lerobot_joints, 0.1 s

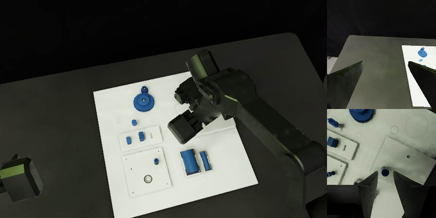R joints 9 114 90 -53 -4 -14, 422 -169 78, 22 10 -97, 41 -91 0, 29. L joints 0 69 73 -44 0 -1, 347 252 281, 77 0 -64, 1 -100 1, 85. Camera 150 0 760, 43 -12 -90, -26 -97 1
{"right_j1.pos": 9.5, "right_j2.pos": 114.1, "right_j3.pos": 90.4, "right_j4.pos": -53.2, "right_j5.pos": -3.6, "right_j6.pos": -14.0, "right_grip.pos": 34, "left_j1.pos": 0.2, "left_j2.pos": 68.6, "left_j3.pos": 72.7, "left_j4.pos": -44.2, "left_j5.pos": 0.3, "left_j6.pos": -0.9, "left_grip.pos": 99}

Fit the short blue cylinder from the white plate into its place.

{"right_j1.pos": 9.7, "right_j2.pos": 114.5, "right_j3.pos": 88.5, "right_j4.pos": -50.7, "right_j5.pos": -3.4, "right_j6.pos": -13.9, "right_grip.pos": 34, "left_j1.pos": 0.2, "left_j2.pos": 68.6, "left_j3.pos": 72.7, "left_j4.pos": -44.2, "left_j5.pos": 0.3, "left_j6.pos": -0.9, "left_grip.pos": 99}
